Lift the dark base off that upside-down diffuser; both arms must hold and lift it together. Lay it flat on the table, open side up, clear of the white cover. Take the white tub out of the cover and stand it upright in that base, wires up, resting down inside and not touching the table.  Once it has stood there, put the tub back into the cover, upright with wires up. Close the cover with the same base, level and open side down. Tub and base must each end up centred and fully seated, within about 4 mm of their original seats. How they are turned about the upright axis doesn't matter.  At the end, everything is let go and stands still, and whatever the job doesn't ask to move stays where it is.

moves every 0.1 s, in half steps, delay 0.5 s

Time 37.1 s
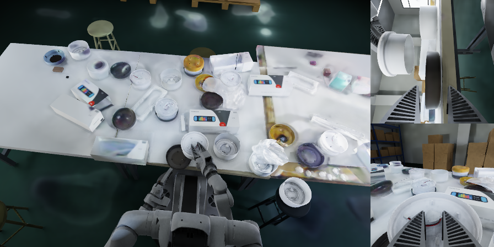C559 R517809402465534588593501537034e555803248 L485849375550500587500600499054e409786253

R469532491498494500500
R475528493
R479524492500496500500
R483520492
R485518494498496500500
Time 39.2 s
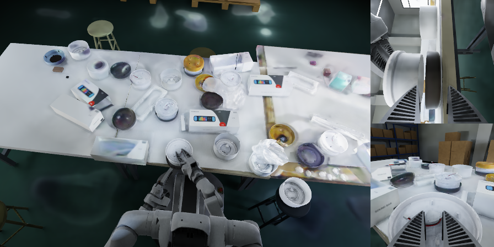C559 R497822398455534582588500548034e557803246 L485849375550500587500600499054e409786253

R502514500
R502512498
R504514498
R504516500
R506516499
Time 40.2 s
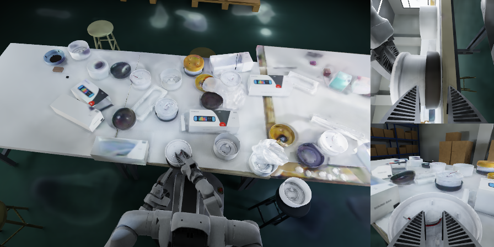C559 R496826398454534582587499549034e557803245 L485849375550500587500600499054e409786253

R504512500
R506512499
R506508499
R506506499
R504504500
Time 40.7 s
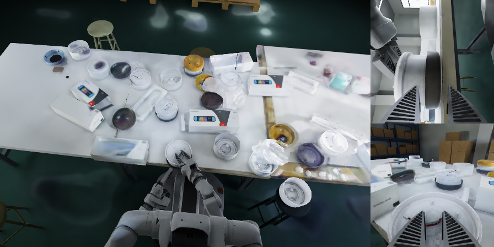C559 R496828398454534582587499549034e557802245 L485849375550500587500600499054e409786253

R504504500
R504504500
R504504500
R502504498
R502502500
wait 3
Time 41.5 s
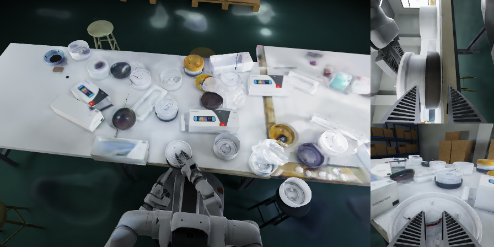C559 R497830398455534582588500548034e557802245 L485849375550500587500600499055e409786253

hold
R500504500
R500510500
R500514500
R500518500
R500516498
R502514498
R502508498
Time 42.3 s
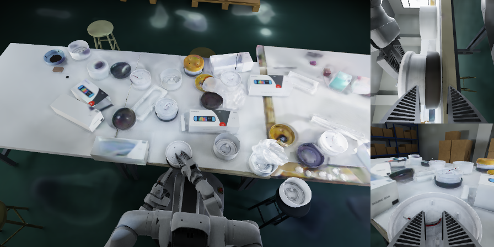C559 R497831398455534582588500548034e557802245 L485849375550500587500600499055e409786253

hold
R500502500500500500514
hold
hold
R500500500500500500492
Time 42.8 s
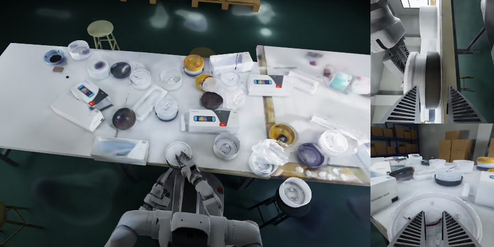C559 R497834398455534582588500548034e557802245 L485849375550500587500600499055e409786253

R500500500500500500491
R500500500500500500495
hold
hold
hold
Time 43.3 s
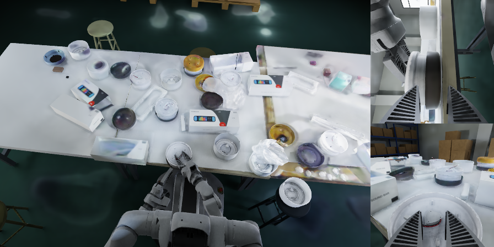C559 R497834398455534582588500548043e557802245 L485849375550500587500600499055e409786253

R500498500500500500510
R500496500500500500510
R500486500500500500509
R500478498500500500505
R500474498500500500505
R498476498
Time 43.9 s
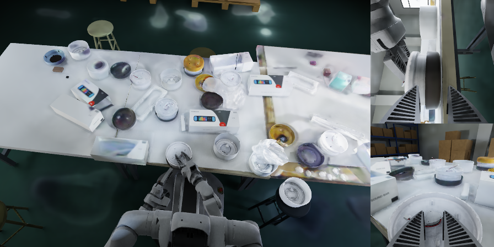C559 R497834398455534582588500548040e557802245 L485849375550500587500600499055e409786253

R496486498
R494494499
R494496499
R494496499
R494496499
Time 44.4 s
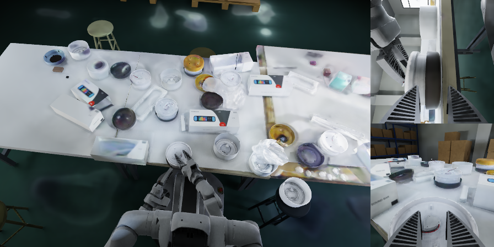C559 R498829398455534583588500548050e557802245 L485849375550500587500600499055e409786253

hold
hold
hold
hold
hold
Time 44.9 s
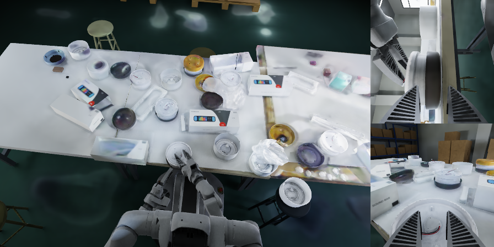C559 R497829398455534582588500548050e557802245 L485849375550500587500600499055e409786253

R500506502
R500512504
R498516504
R500516504
R502514504
R502510504
R504508504
R504510504
R504510504
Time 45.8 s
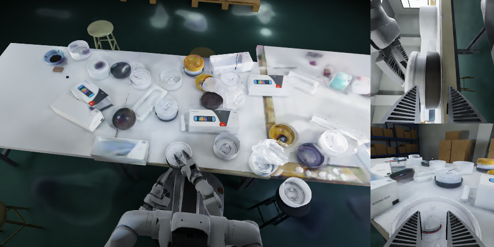C559 R496831398454534582587500549050e557802245 L485849375550500587500600499055e409786252

R506510503
R506508503
R506504503
R506504503
R508504503
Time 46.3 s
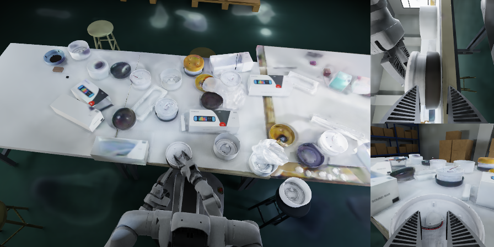C559 R496834398454534582587500549050e557802245 L485849375550500587500600499055e409786252

R508504503
R506504501
R504504502
R504504502
R504504500
R504502500498500500495
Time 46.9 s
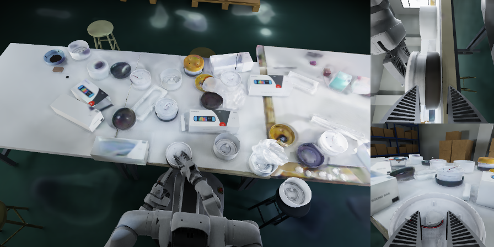C559 R496834398454534582587500549051e557802245 L485849375550500587500600499055e409786252

R504500500498500500495
R502500500500500500491
R500500500500500500491
R500500500500500500491
R500500498500500500491
R500500498500500500491
R500500498500500500491
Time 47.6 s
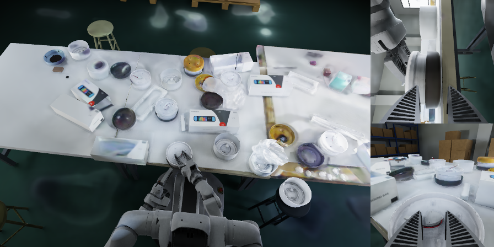C559 R497834399454534582588500548043e557802245 L485849375550500587500600499055e409786252

R498500498500500500495
R498500498500500500495
R500494500500500500495
R500490500500500500506
R498482500
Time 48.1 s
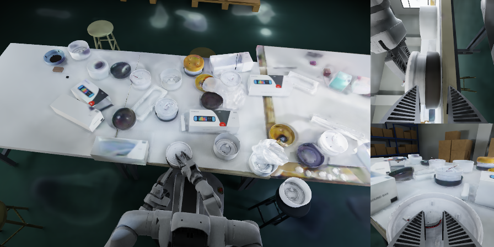C559 R497834399455534582588500548034e557802245 L485849375550500587500600499055e409786252

R498474500
R496458500
R494446501
R494430501
R494420503
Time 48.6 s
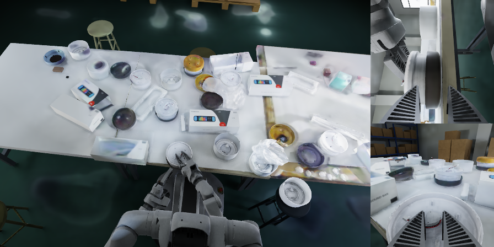C559 R497833399455534582588500548034e557802245 L485849375550500587500600499055e409786252

R494430503
R496446504
R496470502
R496484502
R494492501
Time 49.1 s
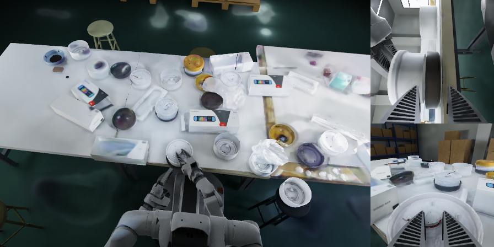C559 R497821398455535582588500548034e556803247 L485849375550500587500600499055e409786252

R494492503
R496492502
R496492502
R496496500
R498496500
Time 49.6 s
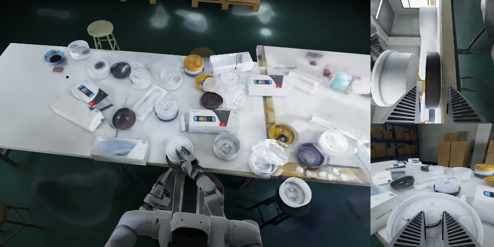C559 R497815398455535582588500548034e555803249 L485849375550500587500600499055e409786252

hold
hold
hold
hold
R510496503
R521490506500504500500
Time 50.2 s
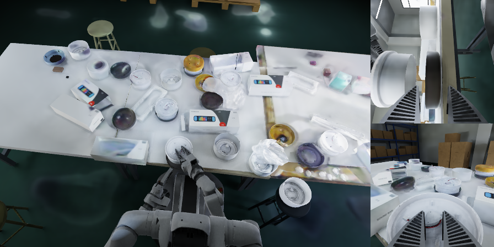C559 R497814399455534582588500548034e555803249 L485849375550500587500600499055e409786252

R547480511500510500500
R566474515500512500500
R551484511500510498500
R547492509498510500500
R564494513498512500500
R562494512500510500500
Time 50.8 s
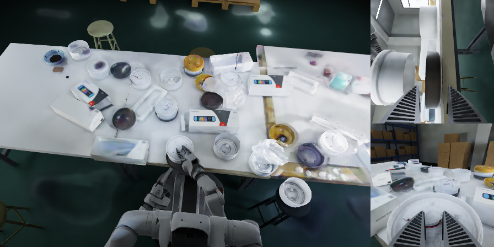C559 R502811400457534584589500545034e555803250 L485849375550500587500600499055e409786252

R555500508500510500500
R564504511500512502500
R562504514500512502500
R562504512500512502500
R566504513498512502500
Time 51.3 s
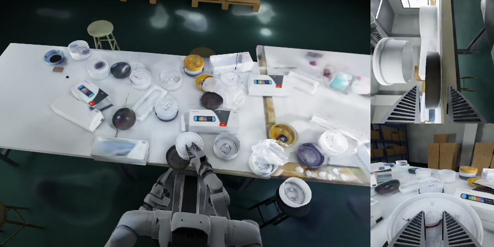C559 R515808403465534587593499538034e554803250 L485849375550500587500600499055e409786252

R560504512498512500500
R560504512500512500500
R572502517500514500500
R564504513500512502500
R562506514500512502500
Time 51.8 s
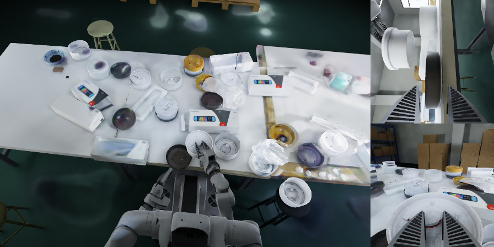C559 R532809407474534590596500528034e554803250 L485849375550500587500600499055e409786252

R566504515500512500500
R562504514500510500500
R562502514500512502500
R566504515500512502500
R562502516500512500500
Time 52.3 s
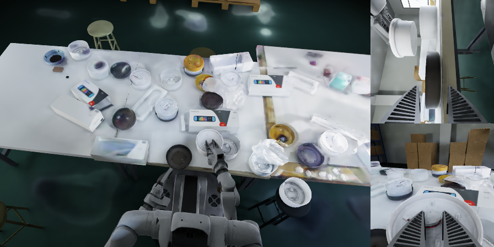C559 R547809410484534593599500517034e553804252 L485849375550500587500600499055e409786252

R552500515500510500500
R547502511500508500500
R541504510500508500500
R529502507500506502500
R527500507
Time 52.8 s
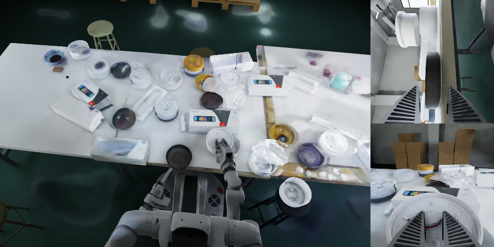C559 R564810414494534594600500506034e552804256 L485849375550500587500600499055e409786252

R523500506500504500500
R517500504
R514502503
R516504502500504500500
R514504503e492498503
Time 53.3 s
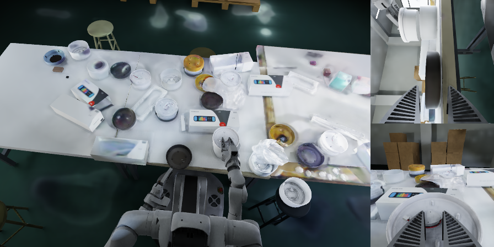C559 R572811416499535594600500501034e552805259 L485849375550500587500600499055e409786252

R514500503
R515498504
R512500503
R508502501
R504500500
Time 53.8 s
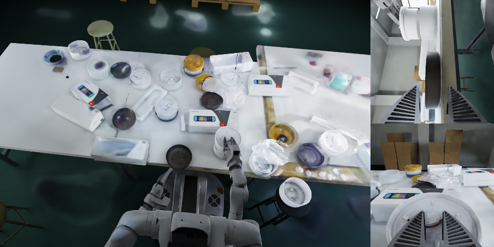C559 R575811416501535594600500499034e552805260 L485849375550500587500600499055e409786252

hold
hold
hold
hold
hold
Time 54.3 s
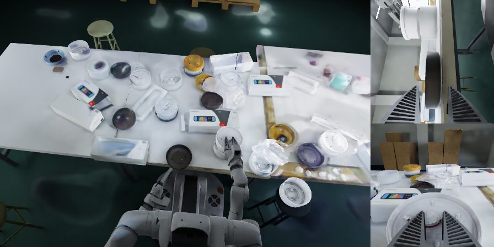C559 R577811417501534594600500499034e552805261 L485849375550500587500600499055e409786252

hold
R500520500
R500538500
R502552498
R500548496
R500540496
R500532498
R500526498
R500522498
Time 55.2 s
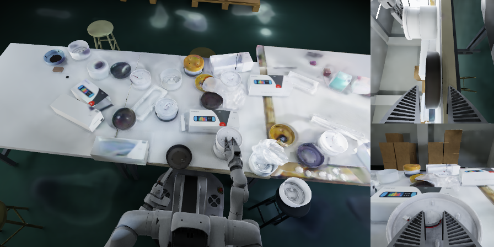C559 R577816417501534594600500499034e551805259 L485849375550500587500600499055e409786252

R500514498
R500512498
R500512500
R500514500
R500514498
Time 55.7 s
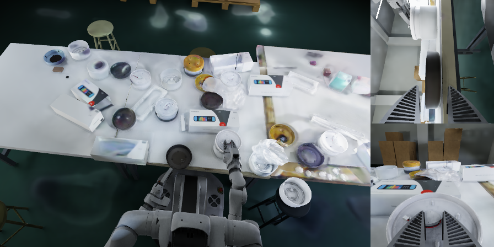C559 R577823417501534594600500499034e551804257 L485849375550500587500600499055e409786252

R500514498
R502512498
R502506500
hold
hold
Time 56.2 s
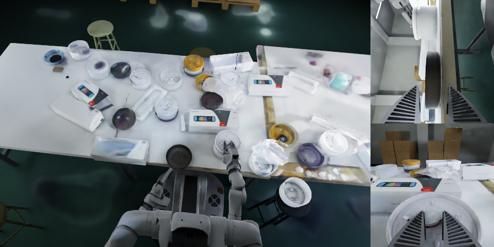C559 R577825417501534594600500499034e551804256 L485849375550500587500600499055e409786252

hold
R498506498
R498508498
R498510500
R498510500
R498508500
R500506498
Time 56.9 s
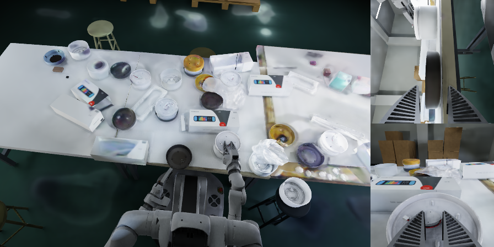C559 R577827417501534594600500499034e551804256 L485849375550500587500600499055e409786252

R500508498
R500508498
R500510500
R500512500
R500510500
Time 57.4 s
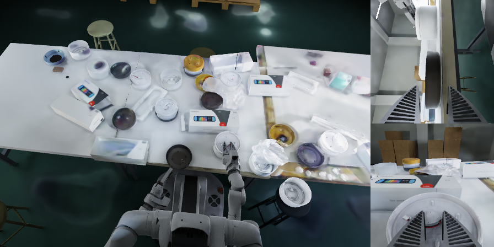C559 R577829417501534594600500499034e551804255 L485849375550500587500600499055e409786252

R500508498
R500510498
R500508498
R500506500
R502506500
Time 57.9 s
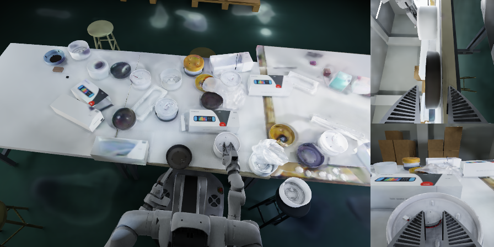C559 R577831417501534594600500499034e550804255 L485849375550500587500600499055e409786252

R502504500
hold
hold
hold
R500502498500502500514 L503500508
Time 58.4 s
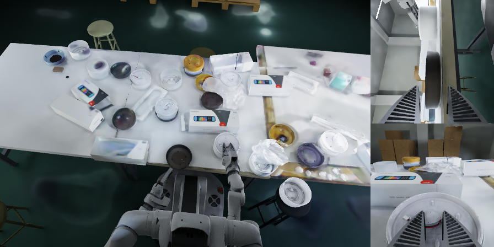C559 R577832417501534594600500499034e550804255 L485849375550500587500600499055e409786253

L506500515
R498498498500500500509 L513500529
R496496500 L516502537
R496490498 L514500535
R498484498 L511500527
R497470494 L506500515
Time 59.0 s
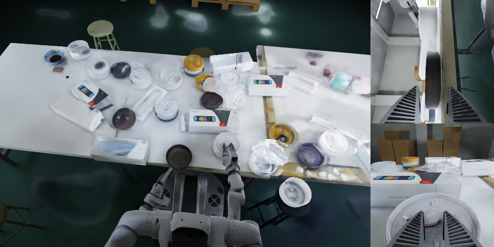C559 R578832417502534594600500498046e550804255 L485848377550500586500600500055e410787253

R499460488 L503500506
R511458469500494500506 L502502502500500498492
R523462453500488500506 L502502500500500498492
R534472442498486498500 L502500500500500500484
R532480438498484498500 L502498500500500500484
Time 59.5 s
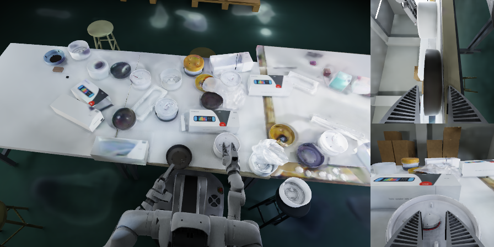C559 R577829416502534594600500498046e551804254 L488849383550500586500600500055e411789257

R526486445498486500500 L502498500500500500484
R526486445500486500500 L500500500500500500484
R530480443500484500500 L500500500500500500492
R529484447500486498500 L500500500500500500492
R527482447500486498500 L500500500500500500492
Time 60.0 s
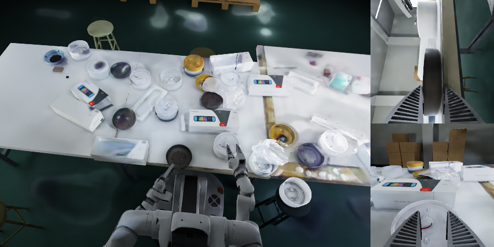C559 R583820405493534594600500508051e557803249 L488849383550500586500600500036e411789257

R528480443500486500500
R523486455500488500500
R515494468500492500500
R515494472500492500500
R508496483 L500494500
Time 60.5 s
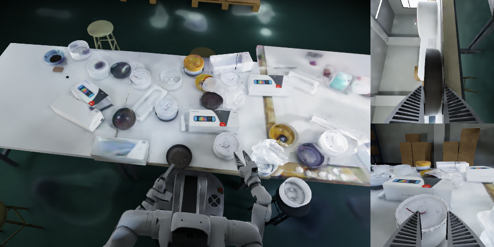C559 R592815390480534592598500521051e567801241 L488849383550500586500600500036e411789257

R503500494 L500486500
L498458500
L494434503
L496444500
L498450496
